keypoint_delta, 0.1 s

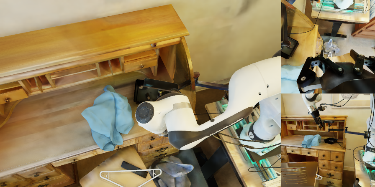R 150 927 377, 40 90 17, 38 1 -93, 88. Camera 1411, 0 85 53, 100 0 0

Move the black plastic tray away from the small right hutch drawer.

R438599537507463541526490552
